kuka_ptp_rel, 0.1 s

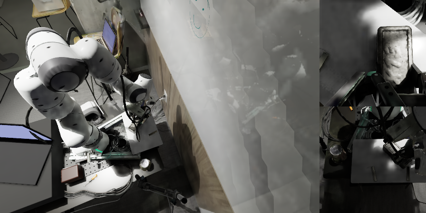R joints 11 4 4 -157 -17 135 -11, 272 39 79, -35 -30 -89, -66 75 0, 45. Camera 277 -404 1019, 17 47 -87, 94 -33 0

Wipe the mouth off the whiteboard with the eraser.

PTP_REL {A1 -0.01, A2 -0.37, A3 0.02, A4 0.03, A5 0.24, A6 -0.44, A7 -0.35}
GRIP(5.5)
